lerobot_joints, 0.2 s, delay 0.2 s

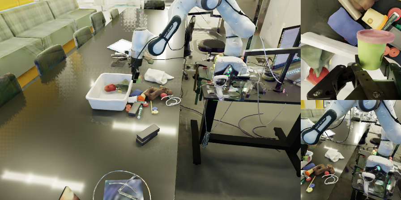R joints 22 43 0 -96 1 149 -2, 670 272 161, 16 7 -99, -40 92 0, 39. Camera 386 1437 833, 12 -81 -58, -99 -14 0
{"j1.pos": 22.0, "j2.pos": 43.1, "j3.pos": -0.1, "j4.pos": -95.9, "j5.pos": 0.6, "j6.pos": 148.9, "j7.pos": -1.9, "grip.pos": 44}

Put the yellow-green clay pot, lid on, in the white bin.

{"j1.pos": 20.2, "j2.pos": 64.1, "j3.pos": -3.4, "j4.pos": -60.6, "j5.pos": 4.2, "j6.pos": 139.3, "j7.pos": 10.8, "grip.pos": 0}
